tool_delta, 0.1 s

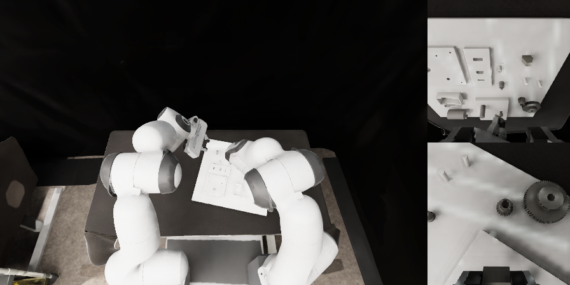R 212 1129 592, -8 97 25, 94 -1 34, 20. L -29 1032 642, 69 71 -14, 21 0 98, 39. Camera 1200, 1 84 54, 100 -1 0

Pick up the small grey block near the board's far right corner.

R497508489505512488480 L500500500500500500501
